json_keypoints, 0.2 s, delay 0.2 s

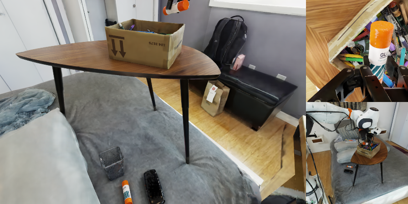R 641 -33 164, 15 25 -96, 42 86 29, 27. Camera 352 477 204, 46 -65 -61, -80 -59 2
{"arm": {"points": [622.6, -62.2, 278.8, 631.2, -52.8, 157.2, 651.0, -12.4, 170.8]}}

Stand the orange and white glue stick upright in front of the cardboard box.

{"arm": {"points": [600.9, -77.9, 276.4, 607.3, -27.2, 167.4, 620.5, -14.7, 175.8]}}
